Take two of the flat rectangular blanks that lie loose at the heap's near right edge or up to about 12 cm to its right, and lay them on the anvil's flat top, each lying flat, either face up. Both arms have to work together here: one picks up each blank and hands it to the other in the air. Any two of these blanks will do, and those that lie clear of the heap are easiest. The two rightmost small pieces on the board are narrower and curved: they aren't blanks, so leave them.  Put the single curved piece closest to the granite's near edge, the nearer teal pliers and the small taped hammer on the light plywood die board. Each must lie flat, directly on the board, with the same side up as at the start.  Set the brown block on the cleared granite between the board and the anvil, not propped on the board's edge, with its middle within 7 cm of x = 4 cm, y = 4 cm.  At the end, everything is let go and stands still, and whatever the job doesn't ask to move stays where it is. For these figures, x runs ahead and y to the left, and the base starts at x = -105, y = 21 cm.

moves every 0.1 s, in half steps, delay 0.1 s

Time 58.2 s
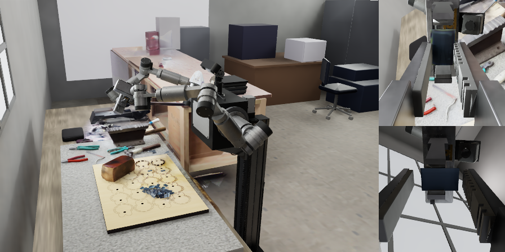C519 R426597649533465412536419546034e432593773 L426597650467534588587547514015e516569552 E500551

R500500500500500500488
R500500500500500500488
R500500500500500500488
R500498500500500500488 L500498500500500500514
R500500500500500500494 L500498500500500500511
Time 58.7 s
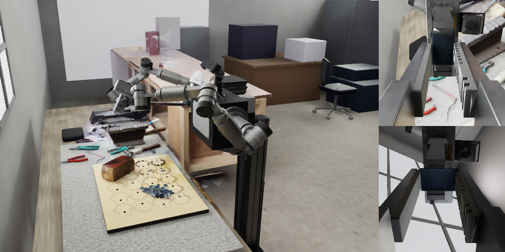C519 R426597649533465412536419546023e432592773 L426597650467534588587547514018e516569552 E500551

R499494504500500500494 L502488494500500500505
R497486508500500500494 L505478487
R497484509500500500504 L505476487
R497484509 L505476487
R497484509 L505476485
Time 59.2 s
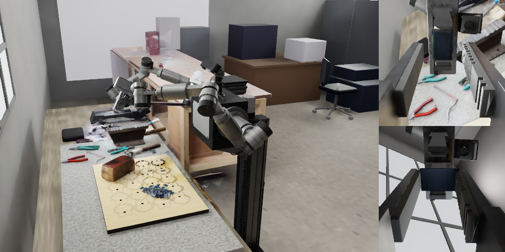C519 R426594651533465412536419546024e433591774 L427593648468534588587547514027e517568552 E500551

R498490506 L503482491
R499496502 L501492496
hold
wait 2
R505512498504498501500e502496501
R522546493518494504500e505486493
